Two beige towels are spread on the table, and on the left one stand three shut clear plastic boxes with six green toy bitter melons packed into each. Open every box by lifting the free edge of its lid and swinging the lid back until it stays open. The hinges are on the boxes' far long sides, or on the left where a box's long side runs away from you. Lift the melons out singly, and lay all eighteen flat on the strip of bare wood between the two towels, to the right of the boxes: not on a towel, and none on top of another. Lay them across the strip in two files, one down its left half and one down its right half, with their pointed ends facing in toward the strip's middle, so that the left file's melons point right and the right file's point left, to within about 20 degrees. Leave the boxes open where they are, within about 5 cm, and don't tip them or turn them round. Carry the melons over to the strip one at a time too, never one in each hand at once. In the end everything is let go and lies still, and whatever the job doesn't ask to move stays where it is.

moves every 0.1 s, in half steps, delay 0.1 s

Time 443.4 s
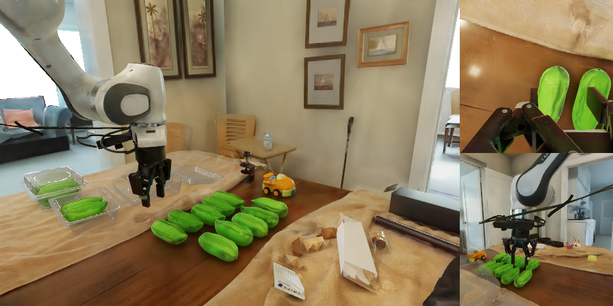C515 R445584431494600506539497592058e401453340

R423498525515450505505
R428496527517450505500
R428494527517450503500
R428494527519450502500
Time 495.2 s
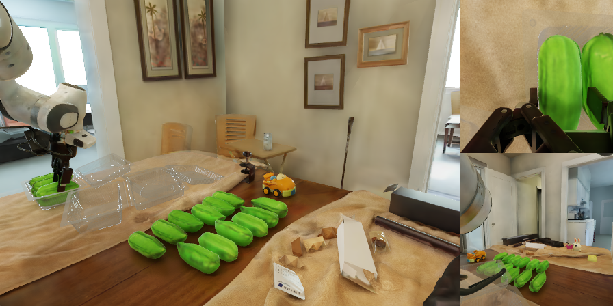C515 R353592480467594505437474573058e386478369

hold
hold
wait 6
R502498498500500500460
R502496500500500500460
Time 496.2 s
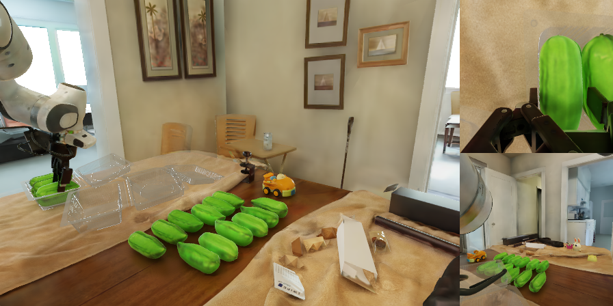C515 R353592480467594505436474573056e386478369

R504484497500500500460
R505470493500500500460
R508454490500500500460
R511442486500500500460
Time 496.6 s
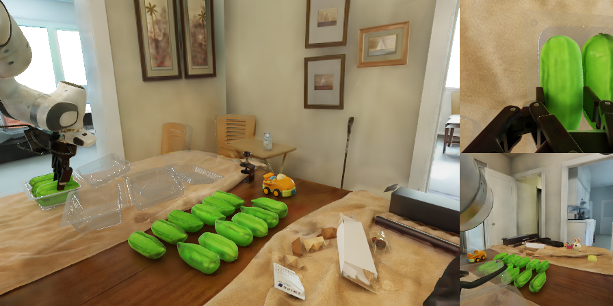C515 R354590480467594506436473572045e386476368

R514420477
R517402470
R513424471
R507450476
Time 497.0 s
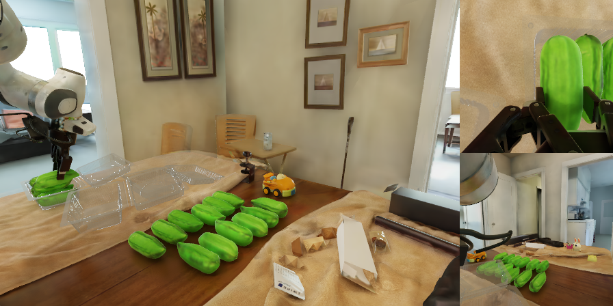C515 R356579479467594508436472572045e387471364

R502480481
R500500488
R498506492
R499502496
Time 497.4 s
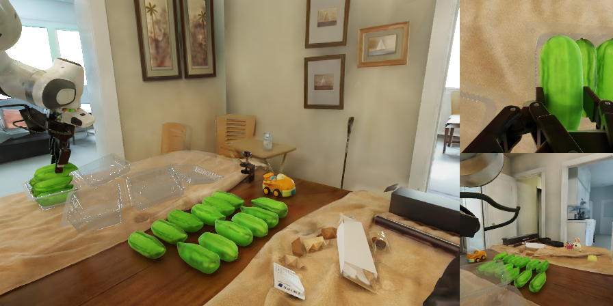C515 R356574477468594507436472572045e387467361

hold
hold
R499498504
R499496506
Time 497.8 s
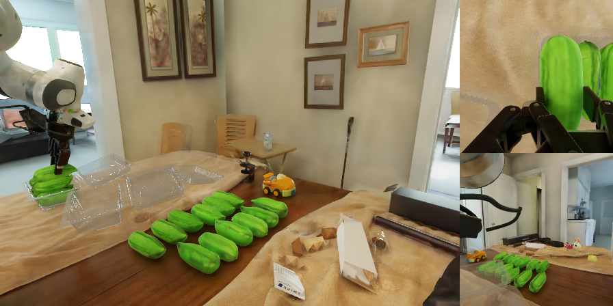C515 R356575476467594506436473572045e387467361

R497496507
R497498507
R499500504
R499502504
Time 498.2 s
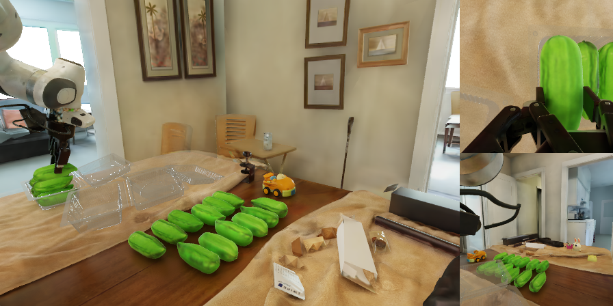C515 R356574476467594506436473572045e387467361

R498504502
R498504502
R498504502
R500504502
R500504502
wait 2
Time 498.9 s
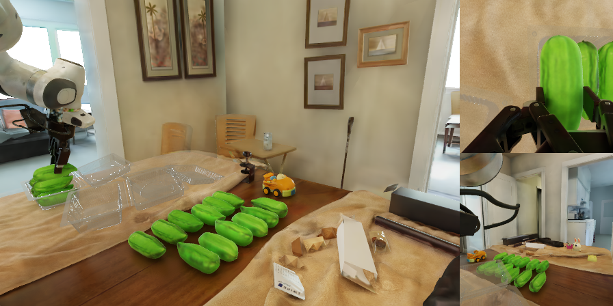C515 R356574476467594506437473573045e387468361

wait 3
R518498486502492498490
R535496473503484495490
R558494454504474491490
R577492434506466489490
R586488420507462484490
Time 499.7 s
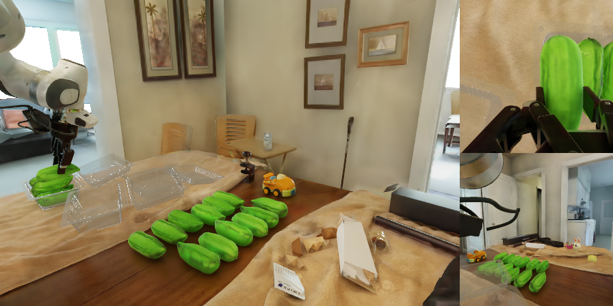C515 R360575475468594505432473569045e388467361

R588486409507460484490
R585486404507460482490
R582488402505460483490
R582490402505460485490
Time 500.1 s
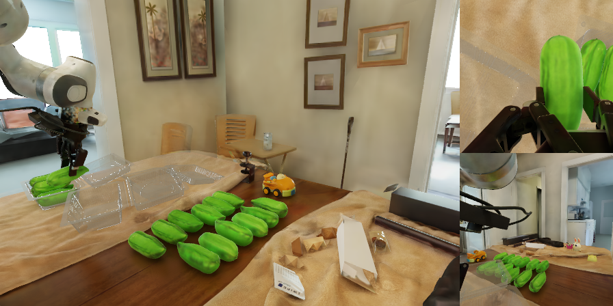C515 R372574468472596503421475556045e391463356

R583492404505458485490
R583494406505458485490
R583496406505458485490
R583496406505458485490
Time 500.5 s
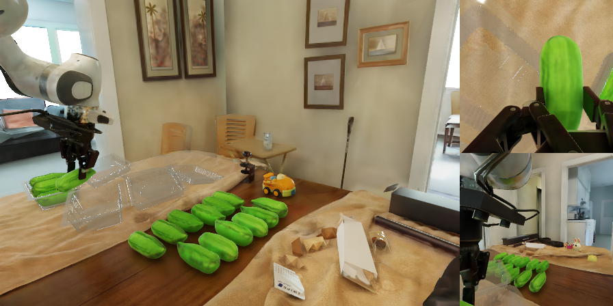C515 R383574458477597500411479540045e394458349

R584496408505460485490
R584494410505458485490
R584494410505458485490
R584496412505458485490
